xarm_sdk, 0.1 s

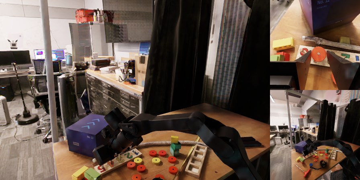R 568 126 65, 65 1 -76, 1 -100 -1, 33. Camera 51 462 506, 71 -65 -27, -68 -73 -2
arm.set_servo_cartesian([568.2, 126.0, 65.1, -179.5, -40.7, 0.4])
arm.set_gripper_position(328)

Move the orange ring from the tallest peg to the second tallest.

arm.set_servo_cartesian([568.2, 126.0, 52.0, -179.5, -40.7, 0.4])
arm.set_gripper_position(266)
